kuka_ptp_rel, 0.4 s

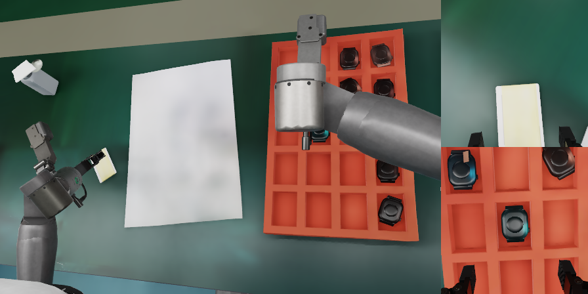R joints 75 46 -84 -111 148 25 -80, 427 -134 198, 31 1 -95, 2 -100 -1, 71. L joints 17 21 -13 -117 -73 51 62, 355 421 79, 47 33 -82, 58 -82 0, 65. Camera 153 -188 870, 28 31 -91, 10 -95 -29

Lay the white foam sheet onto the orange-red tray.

R: PTP_REL {A1 -0.68, A2 -2.90, A3 0.06, A4 3.33, A5 -0.06, A6 0.88, A7 0.37}
R: GRIP(72.4)
L: PTP_REL {A1 -0.15, A2 0.03, A3 0.17, A4 0.35, A5 0.27, A6 -0.09, A7 -0.03}
L: GRIP(65.9)
